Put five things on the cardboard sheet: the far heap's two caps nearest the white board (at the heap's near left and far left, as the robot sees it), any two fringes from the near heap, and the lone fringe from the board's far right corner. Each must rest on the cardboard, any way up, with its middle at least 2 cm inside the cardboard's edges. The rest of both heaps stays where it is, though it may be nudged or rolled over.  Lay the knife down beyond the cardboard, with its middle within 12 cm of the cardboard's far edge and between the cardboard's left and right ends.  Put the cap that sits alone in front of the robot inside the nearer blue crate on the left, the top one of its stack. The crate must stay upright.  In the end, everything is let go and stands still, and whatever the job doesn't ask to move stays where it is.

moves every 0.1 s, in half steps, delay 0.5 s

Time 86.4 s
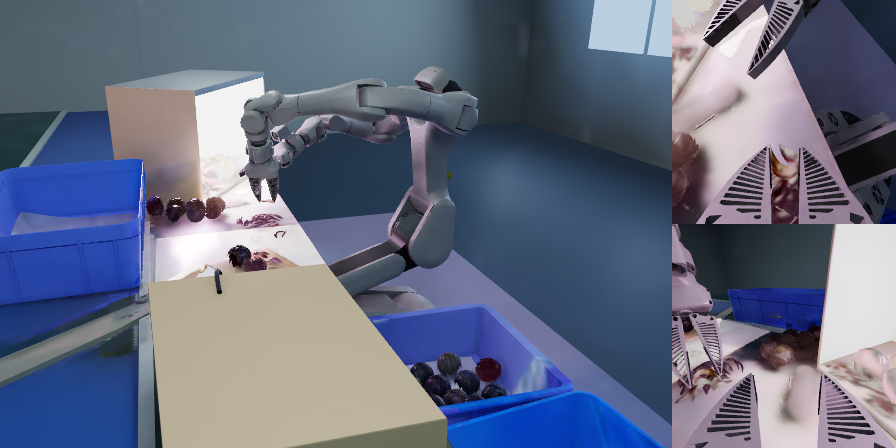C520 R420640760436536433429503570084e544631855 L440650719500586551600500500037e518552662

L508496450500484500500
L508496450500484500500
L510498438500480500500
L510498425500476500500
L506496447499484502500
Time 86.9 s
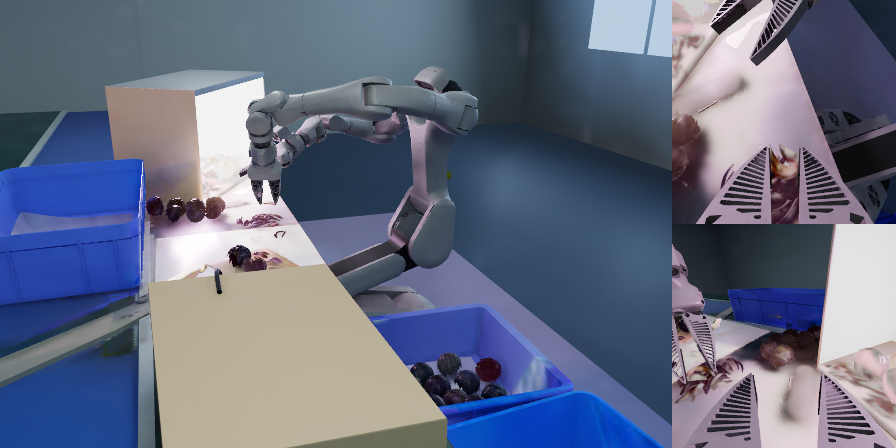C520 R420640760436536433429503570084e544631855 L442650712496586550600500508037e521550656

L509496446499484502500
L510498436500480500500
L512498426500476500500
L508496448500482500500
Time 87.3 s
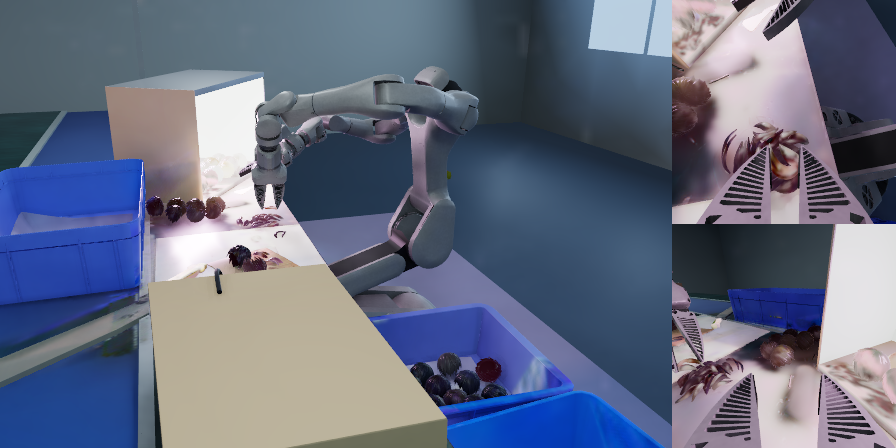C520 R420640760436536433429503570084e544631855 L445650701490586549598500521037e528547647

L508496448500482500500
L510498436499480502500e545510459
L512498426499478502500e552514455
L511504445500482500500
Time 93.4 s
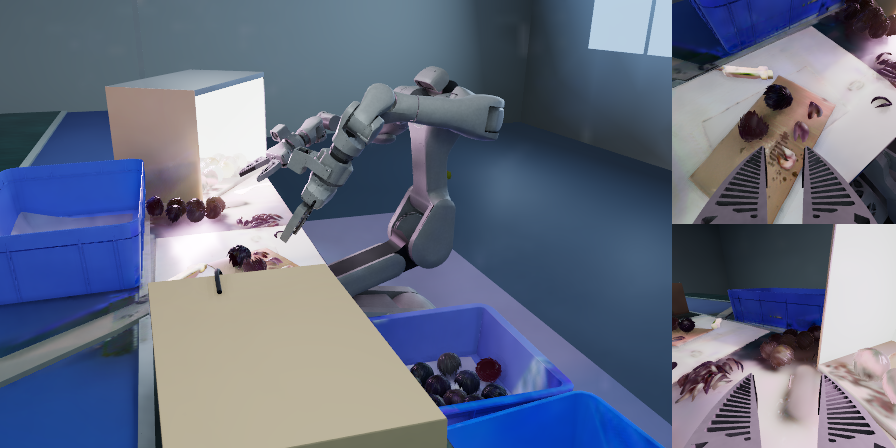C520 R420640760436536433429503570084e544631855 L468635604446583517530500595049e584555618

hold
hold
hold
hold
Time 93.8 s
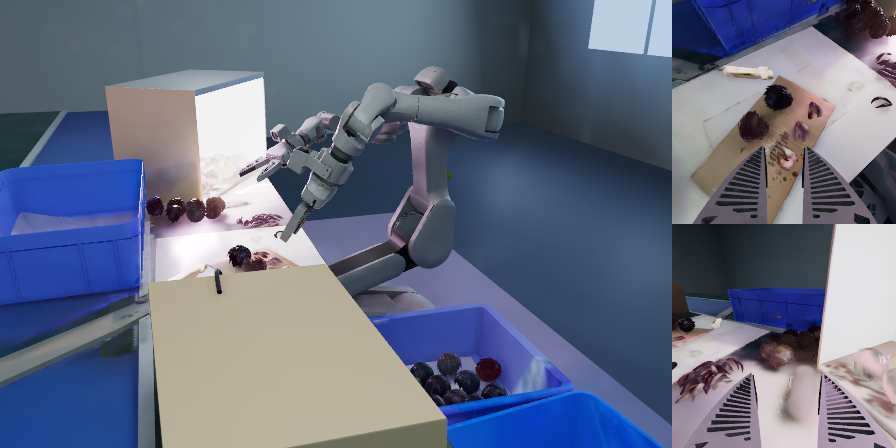C520 R420640760436536433429503570084e544631855 L468635604446583517530500595049e584555618

hold
hold
hold
hold
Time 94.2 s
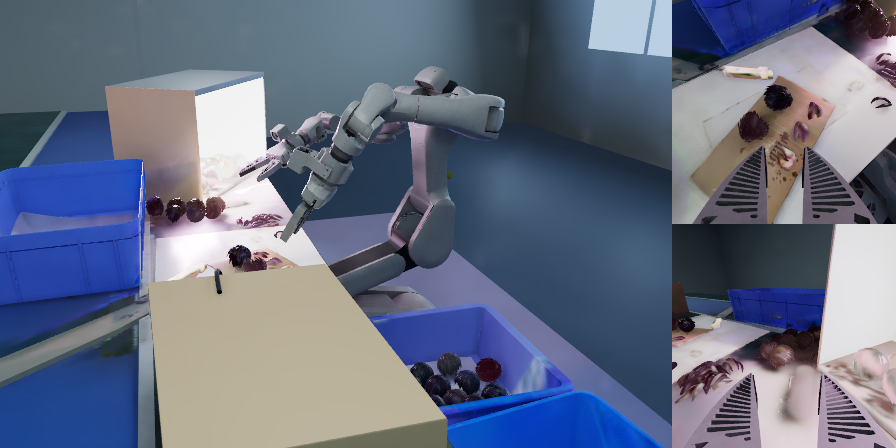C520 R420640760436536433429503570084e544631855 L468635604446583517530500595049e584555618

done
